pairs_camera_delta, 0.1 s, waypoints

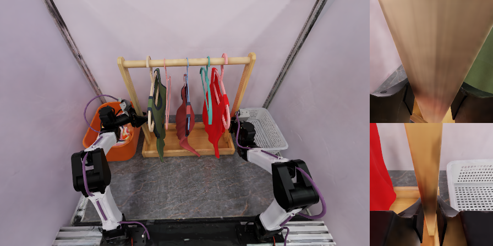R 274 -12 873, -4 -70 72, 100 -4 1, 17. L -223 -41 845, 85 -40 34, 53 63 -57, 45. Camera 848, -2 -66 -75

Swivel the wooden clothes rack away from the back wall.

R: position x=+7 y=+30 z=-24 rotation rx=-1.0 ry=+0.0 rz=+0.8 grip=-15 | L: position x=+8 y=+46 z=-42 rotation rx=-1.1 ry=+3.8 rz=+3.3 grip=-3
